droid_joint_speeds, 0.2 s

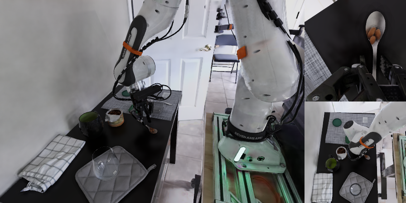R joints -2 21 -10 -135 15 136 8, 411 -73 27, -30 18 -94, 54 84 -2, 27. Camera 165 511 541, 29 -80 -53, -95 -31 -4

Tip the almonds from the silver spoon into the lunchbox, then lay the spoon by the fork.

[0.01, 0.00, -0.01, 0.00, 0.01, 0.01, -0.01, 0.67]
